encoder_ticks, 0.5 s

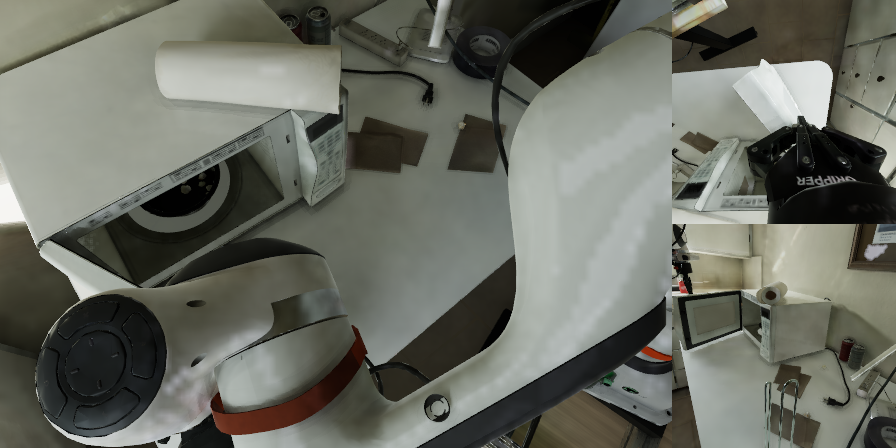R joints 18 15 34 -106 -18 120 78, 431 455 299, 11 -3 -99, 33 94 0, 0. Camera 277 420 864, 28 -35 -89, -79 -61 0
2250,2219,2431,839,1842,3415,2934,0

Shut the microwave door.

2195,2015,2398,595,1855,3533,2886,0
